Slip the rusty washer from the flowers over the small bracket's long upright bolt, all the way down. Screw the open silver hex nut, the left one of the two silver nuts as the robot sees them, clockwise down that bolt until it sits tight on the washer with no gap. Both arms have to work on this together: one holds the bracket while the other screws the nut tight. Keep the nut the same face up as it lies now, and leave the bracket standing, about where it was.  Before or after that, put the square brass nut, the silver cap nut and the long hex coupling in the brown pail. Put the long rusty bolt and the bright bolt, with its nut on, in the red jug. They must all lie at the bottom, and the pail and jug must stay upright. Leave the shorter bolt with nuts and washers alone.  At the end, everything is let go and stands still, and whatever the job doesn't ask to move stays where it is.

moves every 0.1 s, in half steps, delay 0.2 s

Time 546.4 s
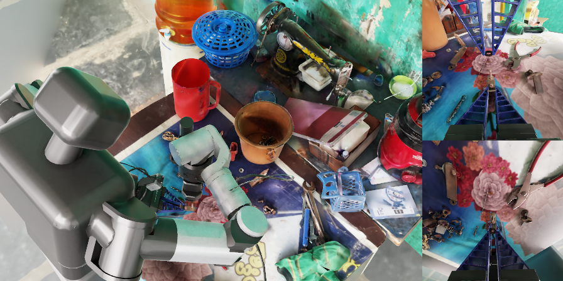C557 R485867443500600501488501401014e517797384 L480883443592538486485500401015e376819493

R500506502
hold
hold
hold
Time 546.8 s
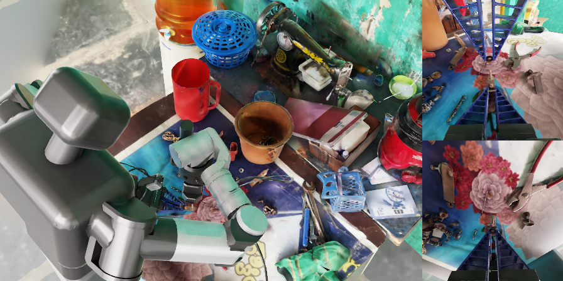C557 R486870443501600500487500401014e517797384 L480883443592538486485500401015e376819493

R498504500
R498508500
R496514499
R496516499
R496516499e501496504
R498516500e503494506
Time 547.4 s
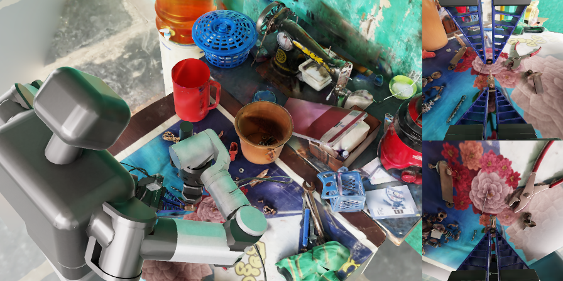C557 R485872443501600501488501401014e516797384 L480883443592538486485500401015e376819493

R502512500
R502512500
R502512500
R500514500
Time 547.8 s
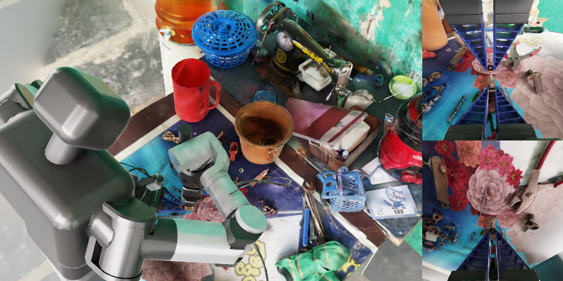C557 R485875443501600500488501401014e516797384 L480883443592538486485500401015e376819493

R500510500
R500510500
R498504500
R498502500
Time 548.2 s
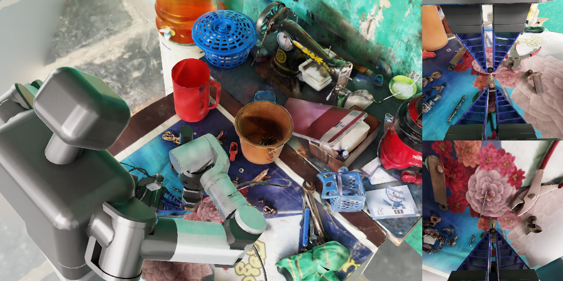C557 R485877443501600501488501401014e516798384 L480883443592538486485500401015e376819493

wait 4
R500504500
R500508500
R500512500
R500514500
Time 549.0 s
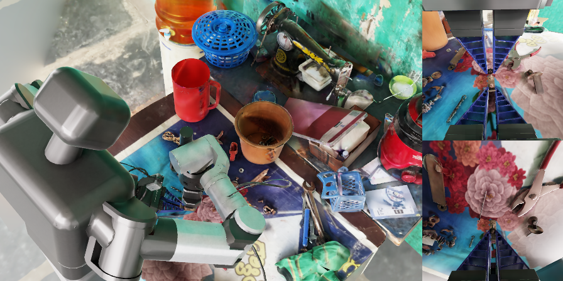C557 R485878443501600501488501401014e516798384 L480883443592538486485500401015e376819493

R500512500
R500508500
hold
hold
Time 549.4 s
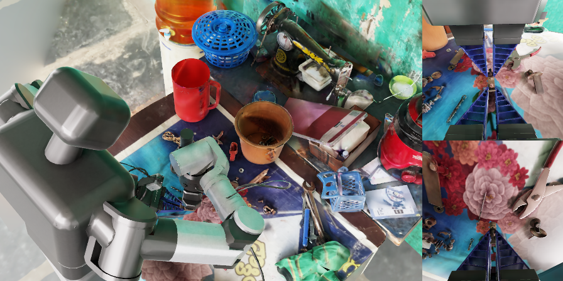C557 R485880443501600500488501401014e515799384 L480883443592538486485500401015e376819493

R500500500498500500514
R500500500498500500509
R502500500500500500505
hold
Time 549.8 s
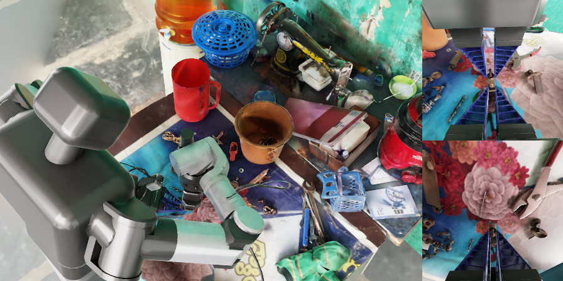C557 R485880443500600500488500401021e515800385 L480883443592538486485500401015e376819493

hold
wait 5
R500476500
R500452502
R523448525502528502500
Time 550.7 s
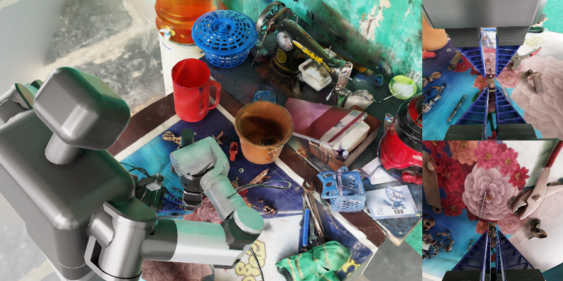C557 R485880443500600500488500401023e515799385 L480883443592538486485500401015e376819493

R544458541503558504500
R563478552503578506500
R568494558505588507500
R570502559507592507500
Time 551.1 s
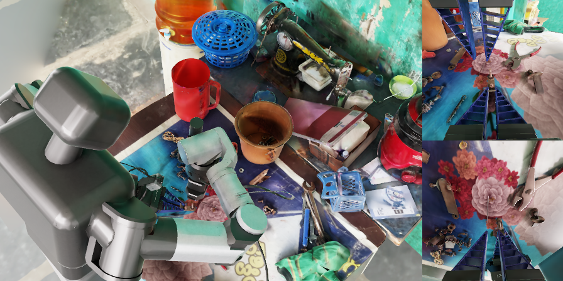C557 R490871448498600501460500408023e517796385 L480883443592538486485500401015e376819493

R570504559507592505500
R568504560509592505500
R568504560510590503500e480524519
R570502559508590503500e475524527
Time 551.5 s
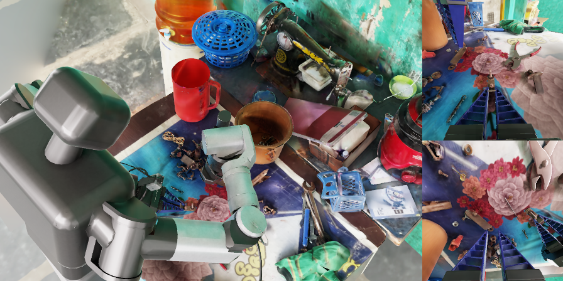C557 R505871461496600508411500455023e515798387 L480883443592538486485500401015e376819493

R566502558508592503500
R552502546508570499500
R535500534506546499500
R518498516502522500500
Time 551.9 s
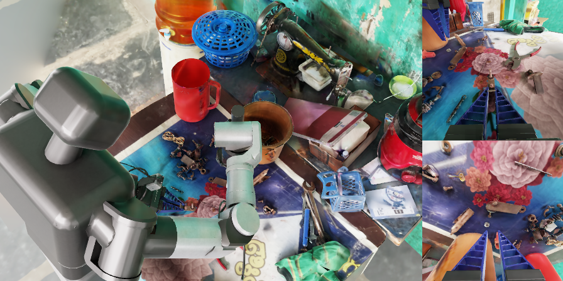C557 R519872472503599515402500519023e511802392 L480883443592538486485500401015e376819493

R505496507
R501498504
hold
hold
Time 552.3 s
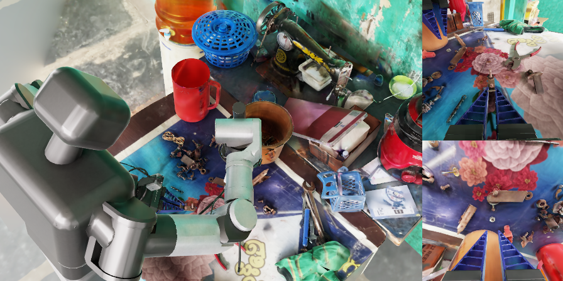C557 R522872475506599516406500534023e510802395 L480883443592538486485500401015e376819493

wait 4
R500512502
R502526502
R500542500
R500552500
